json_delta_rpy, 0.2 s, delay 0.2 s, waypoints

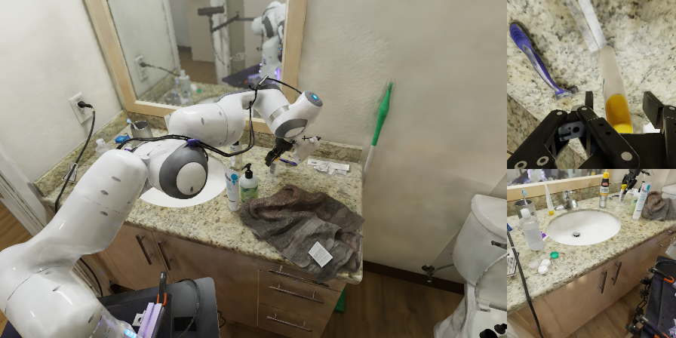R 524 -577 76, 29 26 -92, -63 77 2, 56. Camera -297 -337 790, 73 -14 -67, -19 -98 0

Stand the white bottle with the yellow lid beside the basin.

{"arm": {"position": {"x": 1.2, "y": -4.2, "z": -10.2}, "rotation": {"roll": -1.5, "pitch": 0.1, "yaw": -0.8}}}
